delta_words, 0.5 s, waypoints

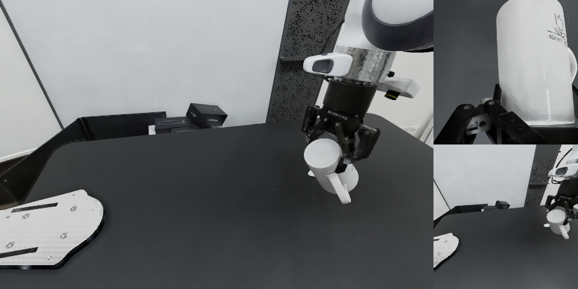R 234 298 335, -5 98 -17, 43 -14 -89, 72. Camera 463, 1 61 79, 100 -2 0

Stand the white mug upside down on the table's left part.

R left 91 down 5 away 7 tipnear 8 ccw 2 tipleft 23 close 41
